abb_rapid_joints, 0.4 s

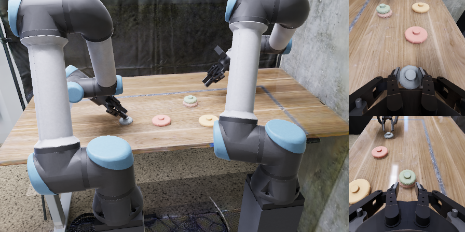R joints -201 -60 95 -104 -49 -119, 633 -177 117, 0 71 -70, 100 0 0, 37. L joints -178 -62 118 -144 -135 94, 514 233 49, 0 -70 -71, -100 0 -1, 40. Camera -651 167 713, 85 -12 -51, -15 -99 -1
T_ROB_R: MoveAbsJ [-201.3,-60.3,94.7,-104.2,-48.6,-119.1], vmax, fine, tool0;
T_ROB_R: g_MoveTo 36.8;
T_ROB_L: MoveAbsJ [-177.5,-61.9,118.1,-144.2,-134.6,93.6], vmax, fine, tool0;
T_ROB_L: g_MoveTo 39.7;

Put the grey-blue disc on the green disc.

T_ROB_R: g_MoveTo 36.9;
T_ROB_L: MoveAbsJ [-177.6,-60.6,118.5,-145.4,-134.9,93.5], vmax, fine, tool0;
T_ROB_L: g_MoveTo 0.0;
